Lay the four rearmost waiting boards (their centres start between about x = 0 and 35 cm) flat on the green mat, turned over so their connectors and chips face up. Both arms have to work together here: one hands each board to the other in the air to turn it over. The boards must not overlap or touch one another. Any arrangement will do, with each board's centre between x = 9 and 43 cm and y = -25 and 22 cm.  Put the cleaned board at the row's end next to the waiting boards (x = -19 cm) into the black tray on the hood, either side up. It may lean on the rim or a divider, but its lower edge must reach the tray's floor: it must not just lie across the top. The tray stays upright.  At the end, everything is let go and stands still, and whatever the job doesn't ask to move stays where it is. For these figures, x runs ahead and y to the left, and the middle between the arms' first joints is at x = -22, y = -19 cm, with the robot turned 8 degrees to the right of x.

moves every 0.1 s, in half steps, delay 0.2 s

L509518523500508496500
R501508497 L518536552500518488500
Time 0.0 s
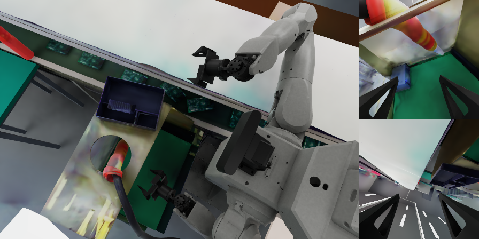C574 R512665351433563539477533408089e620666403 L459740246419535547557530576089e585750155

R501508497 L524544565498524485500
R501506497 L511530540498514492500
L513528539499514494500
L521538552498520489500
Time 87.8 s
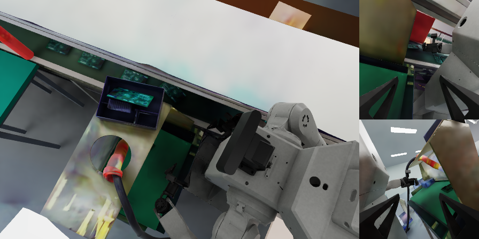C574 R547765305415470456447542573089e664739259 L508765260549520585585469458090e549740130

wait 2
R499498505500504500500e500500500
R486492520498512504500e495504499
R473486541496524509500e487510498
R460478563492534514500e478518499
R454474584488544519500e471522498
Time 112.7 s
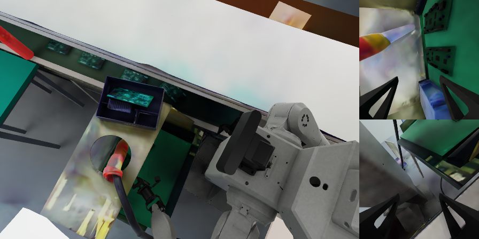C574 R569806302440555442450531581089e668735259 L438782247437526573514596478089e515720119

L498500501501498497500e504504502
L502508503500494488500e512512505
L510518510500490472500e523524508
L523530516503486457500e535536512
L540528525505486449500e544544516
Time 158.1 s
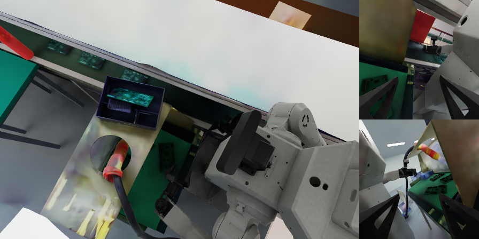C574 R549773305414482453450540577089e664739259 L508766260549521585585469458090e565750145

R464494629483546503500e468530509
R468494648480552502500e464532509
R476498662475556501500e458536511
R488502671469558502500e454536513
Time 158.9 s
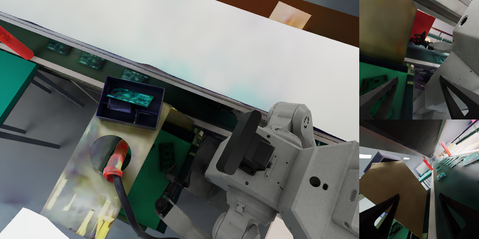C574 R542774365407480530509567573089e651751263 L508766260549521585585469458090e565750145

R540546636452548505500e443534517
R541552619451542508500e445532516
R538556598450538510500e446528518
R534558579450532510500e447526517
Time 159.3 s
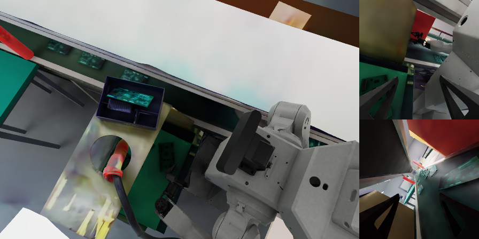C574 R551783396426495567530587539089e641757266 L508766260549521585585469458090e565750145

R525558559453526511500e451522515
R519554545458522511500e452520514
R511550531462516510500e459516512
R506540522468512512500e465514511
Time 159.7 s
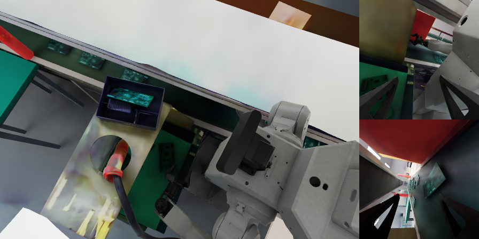C574 R559795411443518580528596498089e631762270 L508766260549521585585469458090e565750145

R504532514473510509500e471510510
R501524509481506507500e478508506
R498514504490502506500e486504504
R498506501e492502502
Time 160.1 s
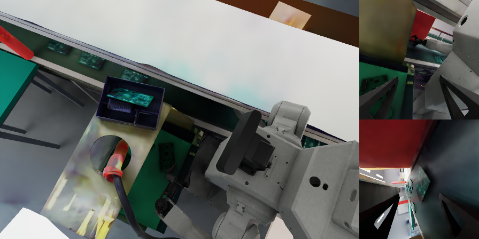C574 R561804415448533579521594475089e625764272 L508766260549521585585469458090e565750145

hold
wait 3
R499500505e493502504
R491500517e481508511
R480500530502498499500e465514523
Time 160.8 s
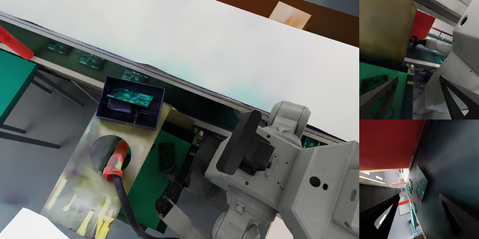C574 R561805415448534578519594472089e623765272 L508766260549521585585469458090e565750145

R470500540e450518534
R464498549500496500500e441518541
R462498550500494500500e437518543
R462494550e437514543
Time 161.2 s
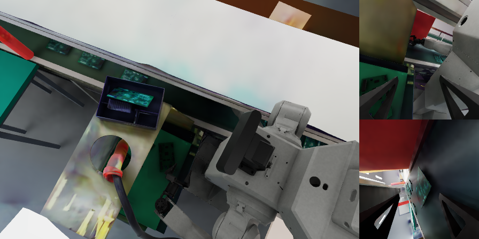C574 R558806421447535577520594472089e617767276 L508766260549521585585469458090e565750145

R463496544501496502500e441512539
R469498534e454508532
R480496521e471504522
R489496509e487502510
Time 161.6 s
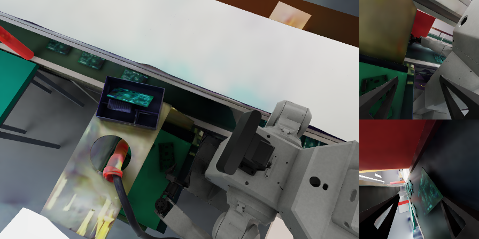C574 R551806430445535576521594472089e606770284 L508766260549521585585469458090e565750145

hold
hold
hold
R504502500
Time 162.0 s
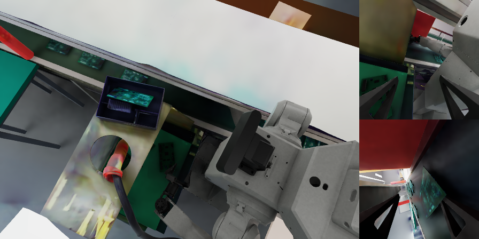C574 R549805432444534576520594472089e602770286 L508766260549521585585469458090e565750145

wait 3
R498500501500498500460
R500500500500498500460
R500498500500500500460
R497500499498500501460
R498500501498500501461
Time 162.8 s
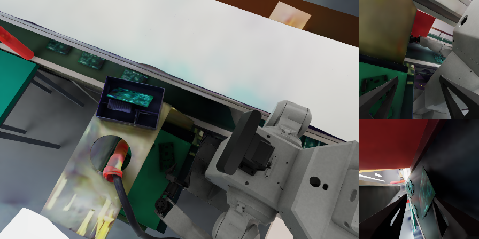C574 R549805432444534575521594473047e603770286 L508766260549521585585469458090e565750145

R500500500500500500478
hold
hold
hold
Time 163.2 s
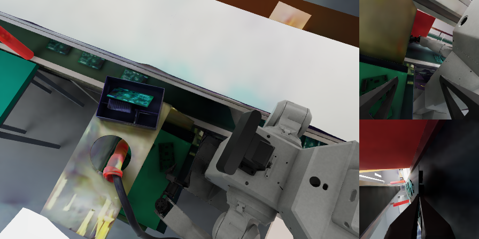C574 R549805432444535575521594472002e603770286 L508766260549521585585469458090e565750145

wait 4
R502498499e503500498
R502490496508498502498e511498496
R506480490516496504498e523498489
R513470483524496505498e538496482
R514464473528492505498e550492478
R514454464534490506498e557490474
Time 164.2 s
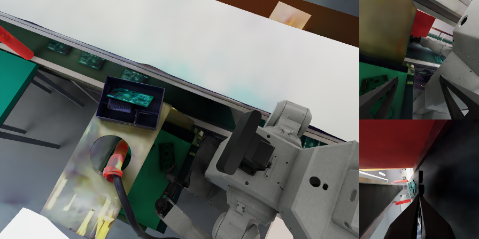C574 R550802431442527577518596480002e605770284 L508766260549521585585469458090e565750145

R518448455535488508498e563488473
R516448444536486509498e565484469
R516446435536484509498e568482470
R515448426534482510498e565478469
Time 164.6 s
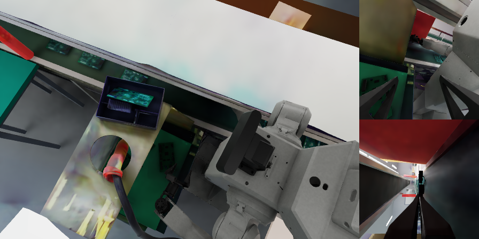C574 R552792423435505576513599505002e616768279 L508766260549521585585469458090e565750145

R517448421534482510498e564478470
R518454423529482511498e558476473
R515462426525484511498e551478477
R514468436521486509498e543480482
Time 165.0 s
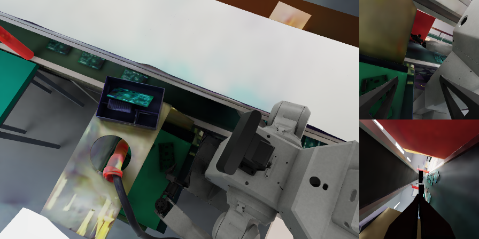C574 R554781409427481566502595530002e627764273 L508766260549521585585469458090e565750145

R510476450516488507498e531484486
R506484471509492504498e521490492
R503492489e511496498
R498492497
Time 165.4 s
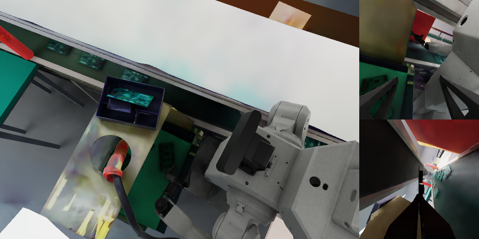C574 R557776397423469556494591542002e635761270 L508766260549521585585469458090e565750145

R496492498
R496494498
R499496498
hold
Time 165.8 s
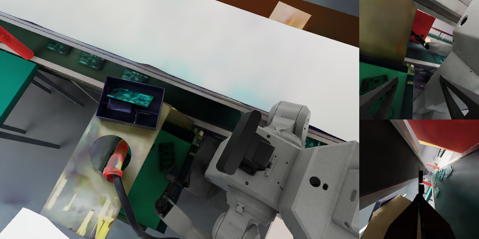C574 R557776396422468555493590542002e636760270 L508766260549521585585469458090e565750145

hold
R499494494503498501498e503498498
R501480474509494504498e513494495
R502464448519488510498e526486489
R508454419526482513498e539478484
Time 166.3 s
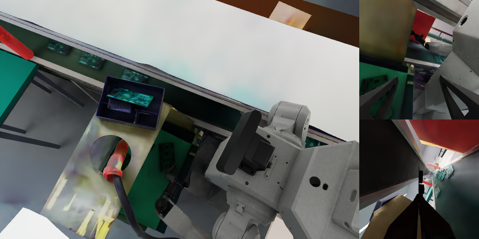C574 R556774395422466553491589544002e637760269 L508766260549521585585469458090e565750145

R515450399529476513498e552470482
R522444379532472516498e559464478
R529442367534468519498e560460479
R535448362531466521498e560458479
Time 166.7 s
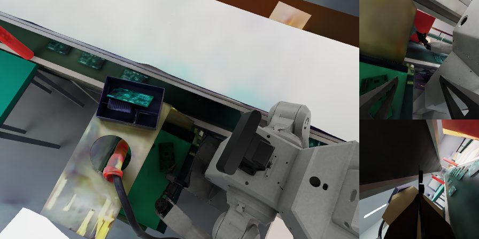C574 R557762377421448532474576559002e644756267 L508766260549521585585469458090e565750145

R542454365527466519498e558456480
R546462376524470518498e552458482
R545470395521474516498e544462484
R535482422513480511498e532472488
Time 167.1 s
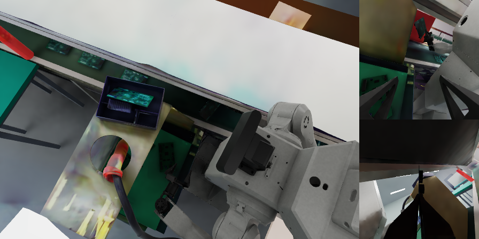C574 R564751349427432499448555565002e655748263 L508766260549521585585469458090e565750145

R522490455507488505498e519482493
R510496485e508492498
hold
hold
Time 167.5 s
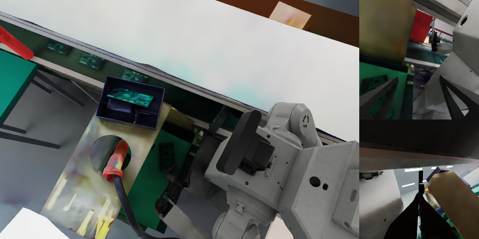C574 R571747335433427483436545563002e661743261 L508766260549521585585469458090e565750145

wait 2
R475502485502500496498e501498497
R418502441512500484498e502494492
R363494395524502474498e503490485
R354474376531508477498e505486481
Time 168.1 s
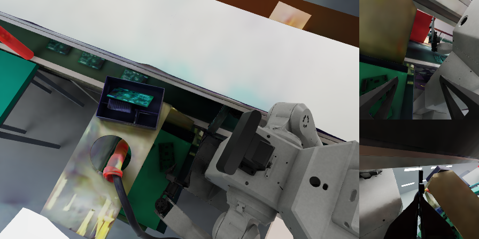C574 R566748332431430482438545564002e661743260 L508766260549521585585469458090e565750145

R385458393530512487498e505484481
R435464431519510496498e506488487
R478480474507504500498e503494494
R497496499
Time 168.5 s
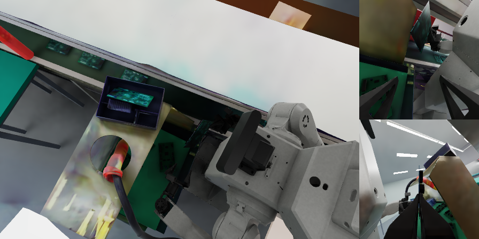C574 R539743309421445473447540575002e661741258 L508766260549521585585469458090e565750145

hold
R501504502
hold
hold
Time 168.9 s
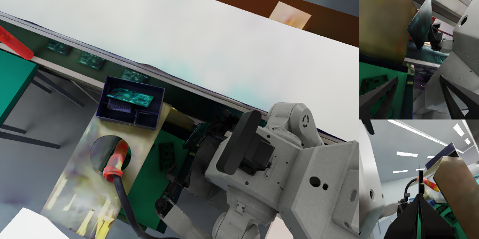C574 R537742308421445473448538576002e661740257 L508766260549521585585469458090e565750145

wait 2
L498496517510504490500
L498492536518508480500
L495490547524508477500
L497486546525508479500e465528536
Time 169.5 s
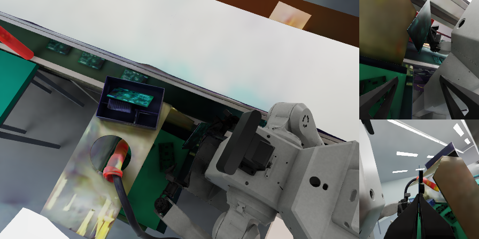C574 R537742308421445474448538576002e662740257 L508765261552516584583466456090e564752147

L497486543525508479500e463522528
L501488538522510478500
L500486537522508478500
L502482540525508476500
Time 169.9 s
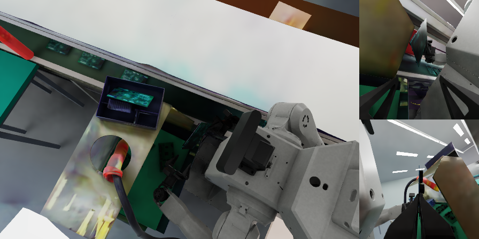C574 R538742308421445474448538576002e662740257 L509763271558492581573461444090e559758155

L512482541525510476500e472516528
L510482538524508477500e466512517
L510484529521508481500
L503482526521506481500
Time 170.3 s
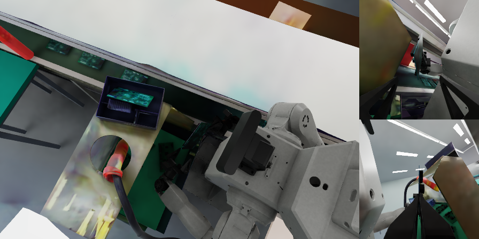C574 R538742308421445474448538576002e662740257 L511759279560467573561460432090e556762164

L507486524515504487500e479506512
L515488521508504493500e473500493
L508492509502502499500
L500490507
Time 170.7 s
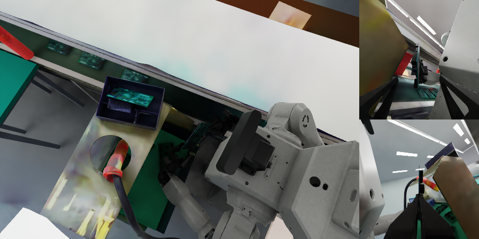C574 R538742308421445474448538576002e662740257 L514755284558451565553462424090e553764168

L506490510503500498500e481496490
L509490511e474496487
L509492508502502499500
L501492506
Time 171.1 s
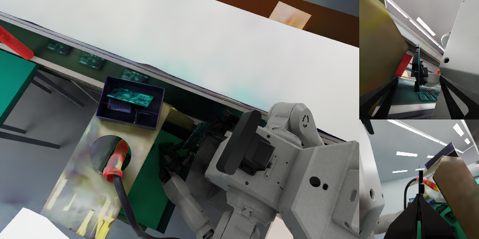C574 R538742308421445474448538576002e662740257 L515754286557449564552462424090e550764167

L505490509503500498500
L503492505503500498460e484498493
L502496503502500499460e483496491
L502500499499502503460
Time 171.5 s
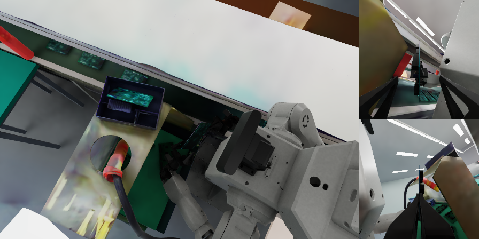C574 R538742308421445474448538576002e662740257 L516753287557448564552463423083e548764166

L495500496499500503460
L499500498500500500461
L499500498500500500478
L500500500
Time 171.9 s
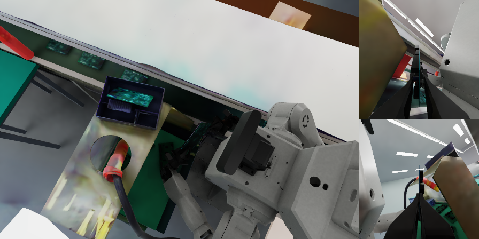C574 R537742308421445474448538576002e662740257 L516752288557447563551463423013e546763166

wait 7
R500500500500500500540
R500500500500500500540
R498500501500500500540
R498500501500502500540
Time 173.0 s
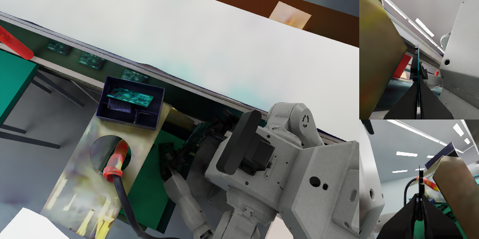C574 R538742308421445474448538576022e662740257 L516753288557448563551463423002e546763166

R498500501500502500540
R500500500500500500530
R500500500502500499513
hold
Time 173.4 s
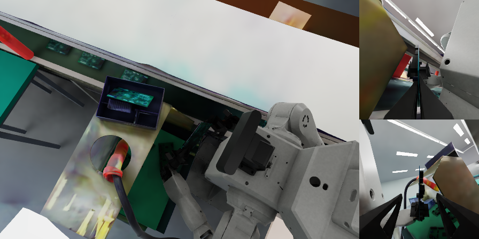C574 R538742308421445474448538576081e662740257 L516753288557448563551463423002e546763166

hold
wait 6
L483516480498496501498
L468532461497492502498
L457542449495488503498
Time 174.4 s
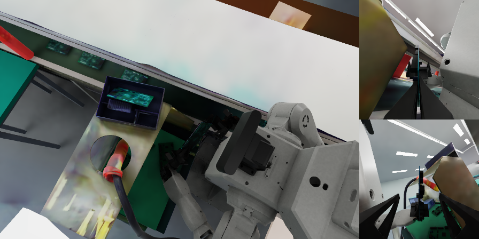C574 R538742308421445474448538577088e662740257 L516753288557448563551463423002e546763165

L476534467497492502498e479484464
L485534470495488507498e485480458
L478542462489480518498
L474532467492482514498
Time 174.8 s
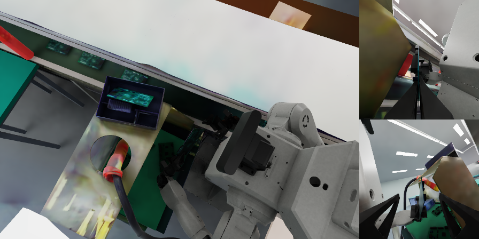C574 R538742308421445474448538577088e662740257 L509759280553450568558463427002e545761159

L486532476489482513498
L490536483489476518498
L485538481488472523498
L483536480488474523498e522478466
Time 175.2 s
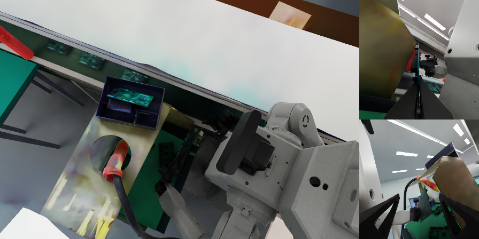C574 R538742308421445474448538577088e662740257 L503766275548460578572466439002e545757153

L483530487488474523498e521480469
L482528485488474523498
L479526484486474524498
L483526487486474524498
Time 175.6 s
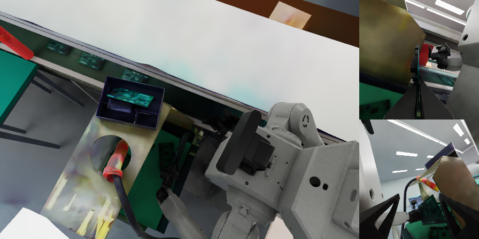C574 R538742308421445474448538577088e662740257 L498773272536475590587475458002e550754147

L483522487487476526498
L482522485489476525498
L480518486489476525498
L480518486489476525498
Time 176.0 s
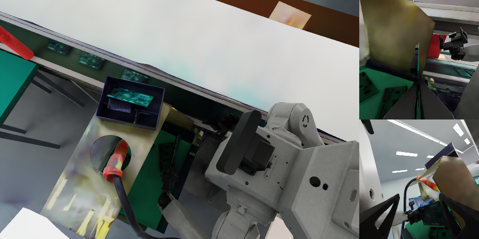C574 R538742308421445474448538577088e662740257 L493779269522490597597488477002e556751144

L481516483487478526498
L480514482488478528498
L481512479488478528498
L481512476488478528498
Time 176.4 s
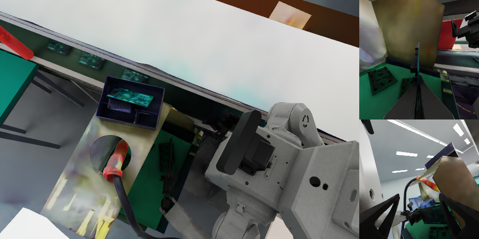C574 R538742308421445474448538577088e662740257 L487783265506501600600506494002e563749142

L483510475487480529498
L484508472487482529498
L483506471486484531498
L484508468486484531498
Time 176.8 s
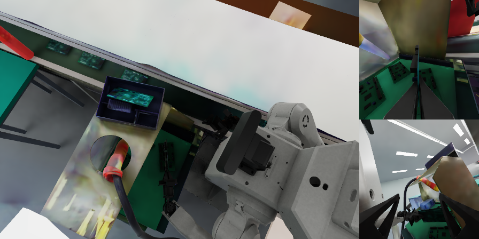C574 R538742308421445474448538577088e662740257 L482786260490511599596526507002e571747142

L485508467485484530498
L486506464485484530498e554494522
L488502463486486531498e555494523
L487502461486484531498
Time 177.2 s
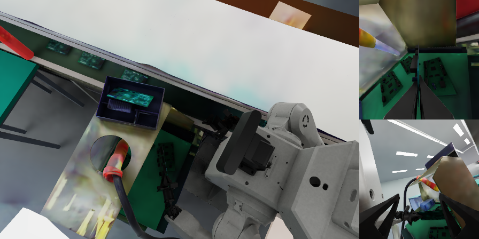C574 R538742308421445474448538577088e662740257 L478788253475519595587548513002e578745144

L490502462485486530498
L488500459485486530498
L487498457483486531498
L488498456483486531498e555496540
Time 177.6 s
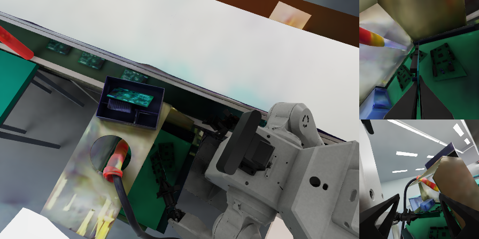C574 R538742308421445474448538577088e662740257 L474790244461523589572568514002e588744148

L490500455483486531498e556498549
L490502455485484530498
L491504457484484528498
L490510455481484527498
